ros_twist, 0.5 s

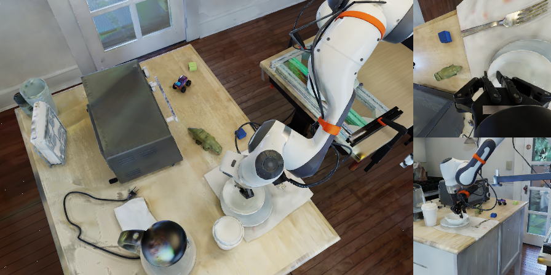R 570 158 41, -6 -34 -94, 16 93 -34, 32. Camera 898 475 1015, -29 -45 -85, -84 54 1

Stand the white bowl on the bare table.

twist: {linear: {x: -0.001, y: 0.000, z: 0.004}, angular: {x: 0.00, y: 0.02, z: 0.02}}
gripper: {position: 0.000}
